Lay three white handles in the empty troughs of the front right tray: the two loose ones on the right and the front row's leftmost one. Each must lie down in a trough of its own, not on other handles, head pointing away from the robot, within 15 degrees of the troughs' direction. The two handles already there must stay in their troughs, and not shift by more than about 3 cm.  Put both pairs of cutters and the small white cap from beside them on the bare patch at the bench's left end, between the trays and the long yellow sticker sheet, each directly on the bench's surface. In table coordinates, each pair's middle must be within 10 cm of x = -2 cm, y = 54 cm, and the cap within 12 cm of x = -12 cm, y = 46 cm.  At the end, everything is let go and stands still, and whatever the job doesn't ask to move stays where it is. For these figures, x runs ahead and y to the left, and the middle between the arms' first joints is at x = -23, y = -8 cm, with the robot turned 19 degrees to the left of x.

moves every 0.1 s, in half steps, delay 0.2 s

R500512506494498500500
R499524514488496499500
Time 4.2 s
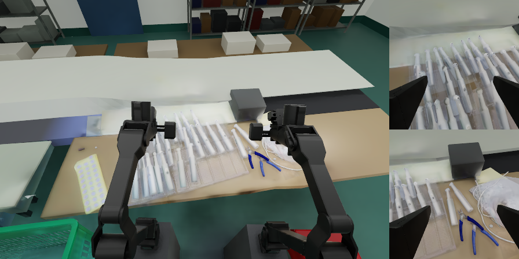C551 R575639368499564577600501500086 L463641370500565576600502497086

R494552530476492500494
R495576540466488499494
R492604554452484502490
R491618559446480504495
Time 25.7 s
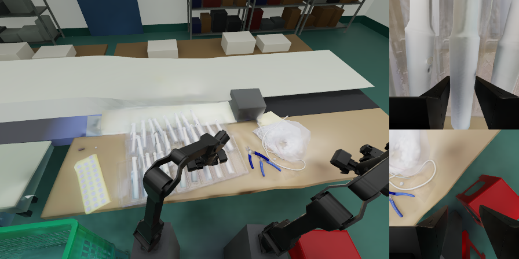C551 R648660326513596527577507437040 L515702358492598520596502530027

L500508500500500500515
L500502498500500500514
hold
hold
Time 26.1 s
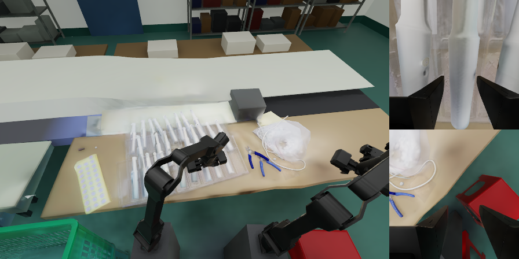C551 R648660326513596527577507437040 L515704358492598520596501530041

hold
hold
hold
hold
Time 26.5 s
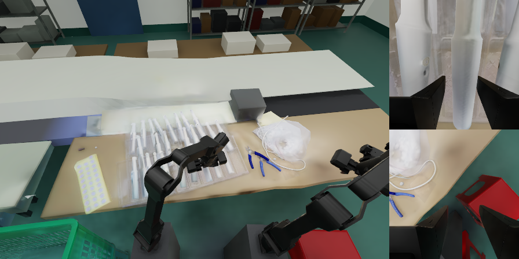C551 R648660326513596527577507437040 L515704358492598520596502530039

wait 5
L500488498
L502476494500502498500
L505442488502506498500
L509418483504510500500
L548410496518524499500
L585418511528536496500
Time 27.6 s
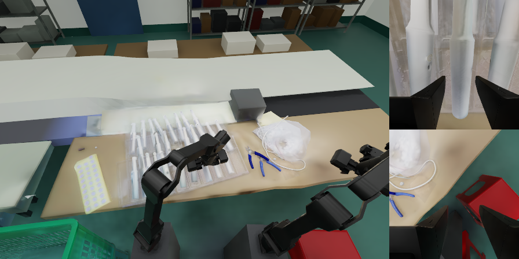C551 R648660326513596527577507437040 L516694356494597522596500527039

L618446527537540495500
L628470534537536495500
L634498537528530496500
L632510537522524498500
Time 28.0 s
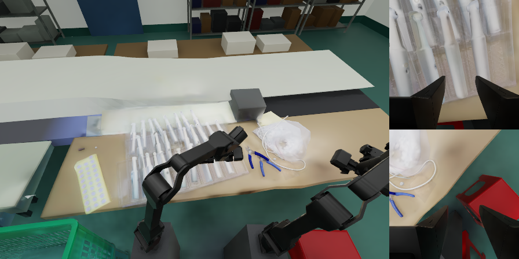C551 R648660326513596527577507437040 L533683359503592540600495504039

L629524538516518497500
L626536536510514497500
L610536529506510498500
L592530525504508498500
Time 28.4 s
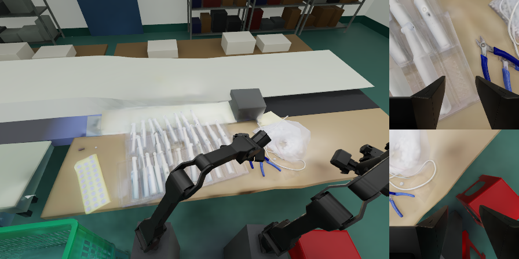C551 R648660326513595527577507437040 L563688367513585552599494486039

L563522517
L539516511502502500500
L518508503
L506502500
